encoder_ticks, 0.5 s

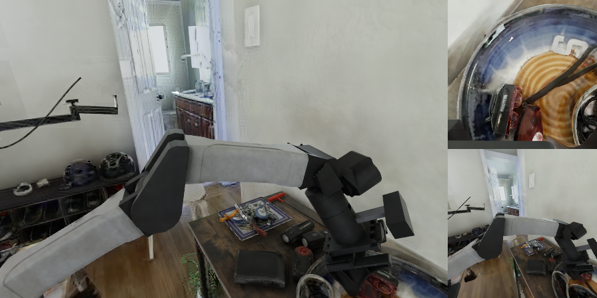R joints -11 155 142 -52 22 38, 568 -154 39, 32 -45 -84, -82 -58 -1, 54. Camera 218 -370 438, 40 86 -33, 90 -44 -6
1918,3810,3669,1462,2298,2485,54

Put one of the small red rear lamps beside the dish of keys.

1919,3805,3656,1465,2297,2484,54
